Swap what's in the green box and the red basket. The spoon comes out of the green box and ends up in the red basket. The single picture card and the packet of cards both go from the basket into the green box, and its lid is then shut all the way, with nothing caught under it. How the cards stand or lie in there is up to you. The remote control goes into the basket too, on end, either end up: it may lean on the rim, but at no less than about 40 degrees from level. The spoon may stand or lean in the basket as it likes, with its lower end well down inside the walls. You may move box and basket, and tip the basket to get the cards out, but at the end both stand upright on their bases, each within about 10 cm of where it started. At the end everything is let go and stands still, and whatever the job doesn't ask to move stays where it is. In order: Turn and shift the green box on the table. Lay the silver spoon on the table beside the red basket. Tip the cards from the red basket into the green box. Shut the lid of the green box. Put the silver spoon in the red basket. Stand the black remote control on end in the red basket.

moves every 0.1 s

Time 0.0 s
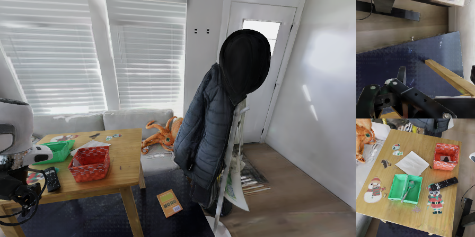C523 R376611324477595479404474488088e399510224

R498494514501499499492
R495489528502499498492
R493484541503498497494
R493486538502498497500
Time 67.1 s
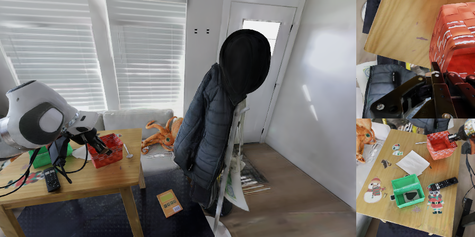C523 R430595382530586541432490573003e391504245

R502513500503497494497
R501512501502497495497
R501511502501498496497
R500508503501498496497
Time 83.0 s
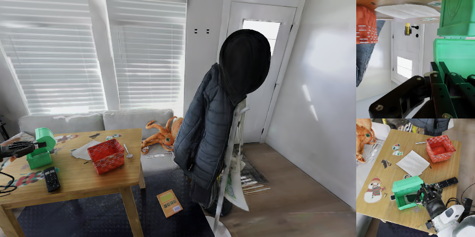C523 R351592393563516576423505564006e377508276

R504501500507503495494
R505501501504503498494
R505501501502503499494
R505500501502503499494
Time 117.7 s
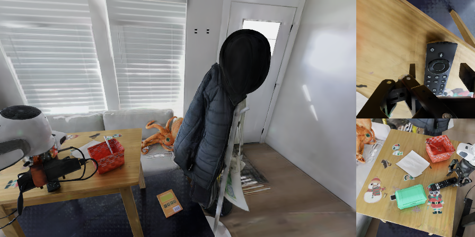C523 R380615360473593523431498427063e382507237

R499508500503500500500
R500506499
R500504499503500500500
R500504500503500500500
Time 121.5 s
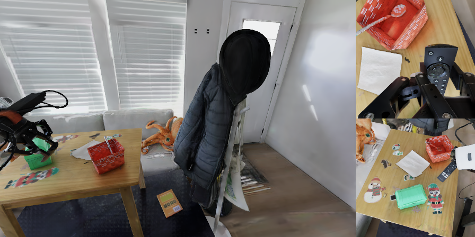C523 R386579366540587530492536407036e366514226

R510464511500487475490
R510464511500487475490
R510465512500487475490
R510465513500487475490
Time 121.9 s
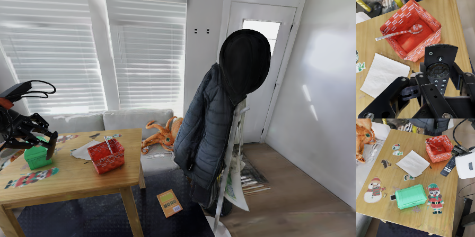C523 R389571367556575536513534407036e363516224

R511469516501486475490
R511472520501486476490
R515480524502485476490
R518487526502485476490
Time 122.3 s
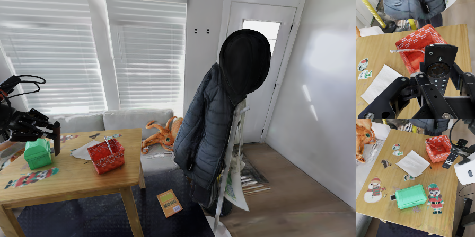C523 R393564371567560544533528410036e360518223

R520492527501485476490
R520495526501485476490
R519495526501484476490
R518495526501484476490
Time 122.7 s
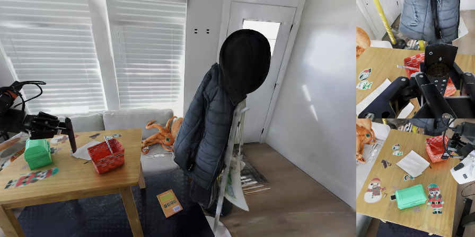C523 R400564378573543553551517416036e354520226

R516495525502485476490
R515496524502485477490
R511502521503487481490
R508508517503488484490
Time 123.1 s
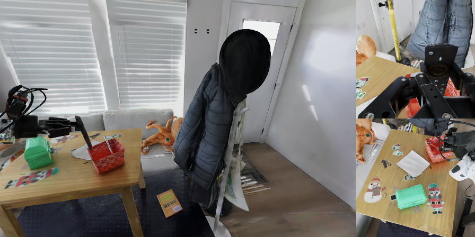C523 R406564385573526563565503424036e344525232

R501519511503492490490
R496528506503494494490
R491534503503496498490
R490535502504496500490
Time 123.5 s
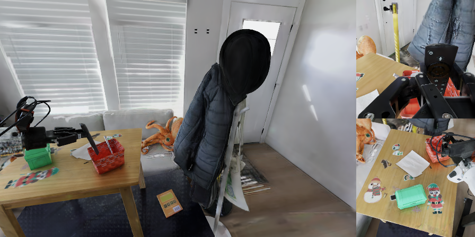C523 R408574386573521565567497426036e335531237

R490525502504497501490
R491521503504497501490
R490518504504497502490
R490518505504496502490
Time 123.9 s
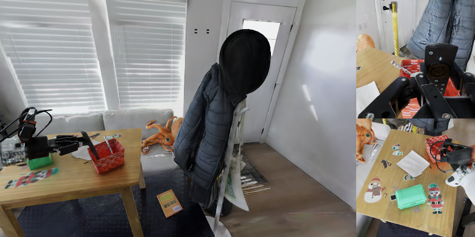C523 R408582385573519565567496426036e331536240

R490516505503496503490
R491511505503497503490
R491508505503497503490
R490508506503496503490
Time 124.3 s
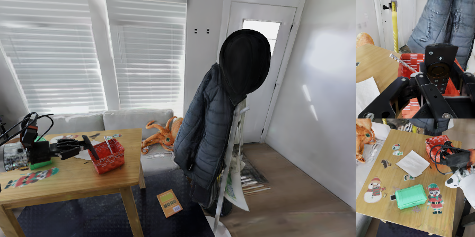C523 R408586385573519565567496426036e328539241

R490509506503496503490
R490509506503496503490
R490509505503497503490
R489507505503497503490
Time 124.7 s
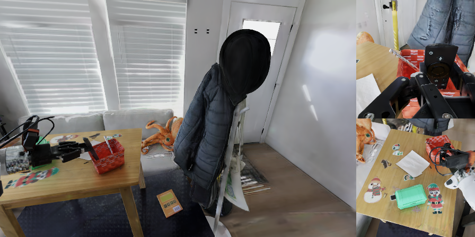C523 R408589385573519565567496426036e327541242

R489504506503497503490
R489502506503497503490
R490500506503497503490
R490500506503497503490
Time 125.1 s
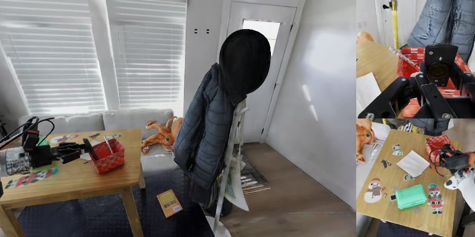C523 R408589385573519566567496426036e326541243

R490499506503496503490
R491499506502497503490
R493498505502498502490
R496497504
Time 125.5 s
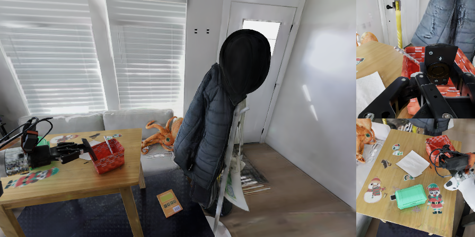C523 R406590386571519567569499427036e326542242

R497498503
R499499502
hold
hold
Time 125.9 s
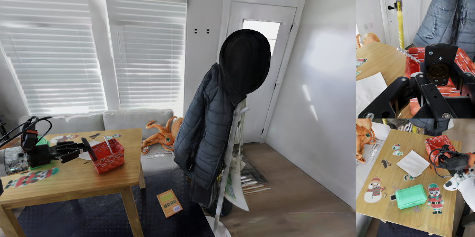C523 R405589386571519568569500428036e326542242

hold
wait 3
R500500500499500500520
R500500500499500500520
R500500500499500500520
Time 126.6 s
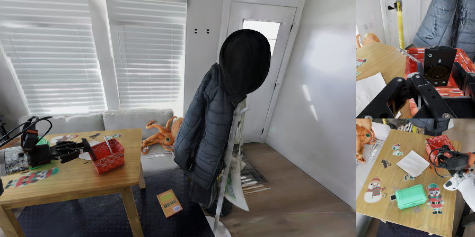C523 R405589386571519568569500428049e326542243

R500500500499500500512
hold
hold
hold
hold
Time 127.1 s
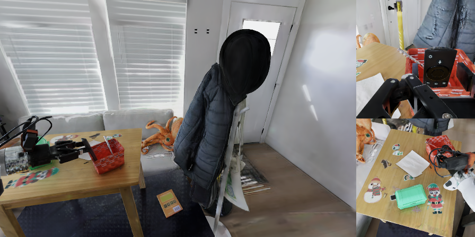C523 R405589386571519568569500428056e326542243

hold
hold
hold
hold
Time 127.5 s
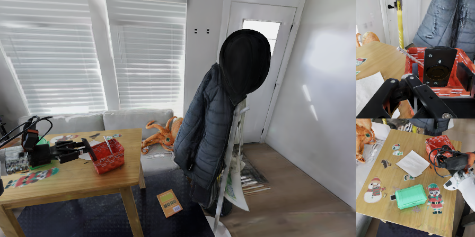C523 R405589386571519568569499428056e326541243

hold
hold
R490489490
R480478480
